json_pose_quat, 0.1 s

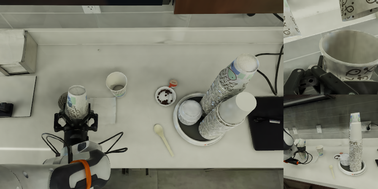R 464 150 185, 83 52 -22, -46 85 26, 77. Camera 331 -176 953, 32 16 -93, 42 -91 -1
{"arm": {"position": [0.464, 0.150, 0.185], "rotation": [0.573, -0.112, 0.772, 0.251], "gripper": 0.077}}

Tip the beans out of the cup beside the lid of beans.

{"arm": {"position": [0.466, 0.115, 0.181], "rotation": [0.577, -0.130, 0.771, 0.237]}}
